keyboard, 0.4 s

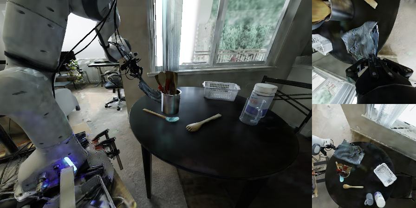R -138 248 965, 43 90 12, -90 42 9, 9. Camera 447, -1 46 89, 100 3 0

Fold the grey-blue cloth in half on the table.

> a1 r5 s1 x9
